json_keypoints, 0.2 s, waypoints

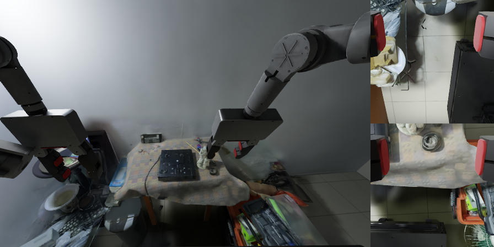R 543 -186 228, 37 0 -93, 0 -100 0, 106. L 457 421 198, -2 -2 -100, 0 -100 2, 106. Base. Head 0 32. Camera 130 -1 658, 84 -1 -54, -1 -100 1
{"right": {"points": [499.2, -185.9, 339.8, 543.2, -122.7, 228.2, 543.6, -248.7, 228.2]}, "left": {"points": [458.9, 422.8, 317.9, 457.2, 357.7, 199.1, 457.0, 483.7, 196.8]}, "base": [0.0, 0.0, 0.000], "head": [0.000, 0.556]}

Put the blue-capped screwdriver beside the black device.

{"right": {"points": [499.1, -185.8, 339.8, 543.1, -122.7, 228.3, 543.6, -248.7, 228.3]}, "left": {"points": [459.1, 422.8, 317.9, 457.1, 357.7, 199.0, 457.1, 483.7, 196.8]}, "base": [10.3, 0.3, 0.000]}
